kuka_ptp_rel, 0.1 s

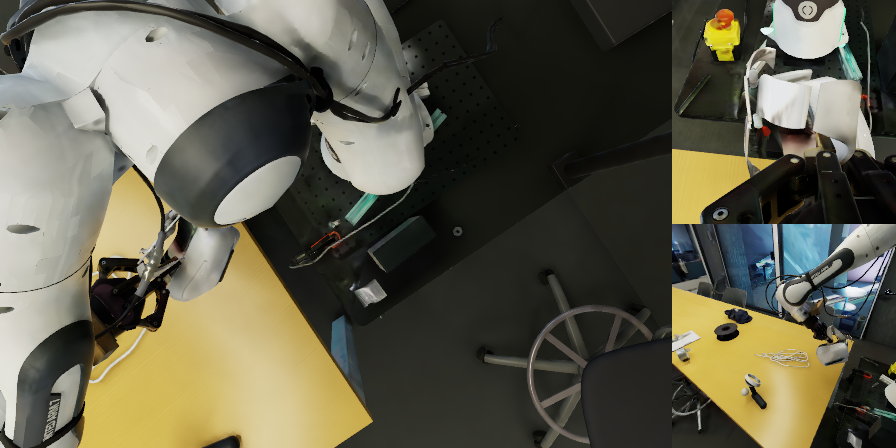R joints -18 18 28 -111 -7 76 6, 365 40 273, -77 -14 -62, -16 99 -2, 5. Camera 129 131 997, -1 -2 -100, -85 53 0

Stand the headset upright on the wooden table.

PTP_REL {A1 -0.28, A2 2.15, A3 -1.16, A4 2.44, A5 -2.88, A6 -0.14, A7 -2.59}
GRIP(0.0)
